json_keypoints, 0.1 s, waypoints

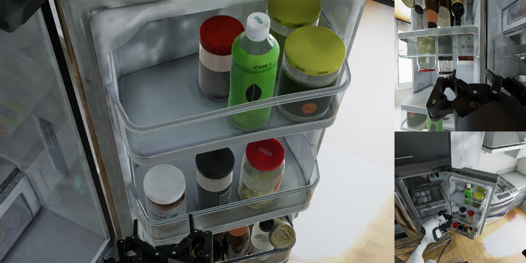R 400 -233 456, 59 -74 -33, 78 62 0, 86. Camera 128 88 1329, 30 -47 -83, -84 -54 0
{"arm": {"points": [329.5, -144.4, 496.2, 358.2, -266.0, 456.0, 441.5, -200.0, 456.2]}}

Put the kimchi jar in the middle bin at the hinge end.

{"arm": {"points": [320.0, -142.4, 488.6, 345.4, -264.3, 447.6, 430.0, -200.8, 447.6]}}
